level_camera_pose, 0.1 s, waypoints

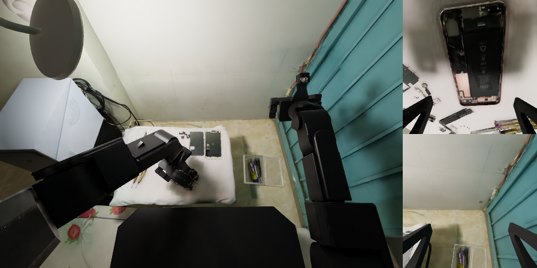R 290 467 391, 7 53 84, 99 -14 0, 99. L -105 721 247, -2 100 1, -59 0 -81, 99. Base. Camera 778, 0 87 49, 100 0 0
R573617348507553584599486500099 L474680312498600501441500419099 B500500500

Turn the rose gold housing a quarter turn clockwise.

R573616348507554584599486500099 L474680311498600501445500417100
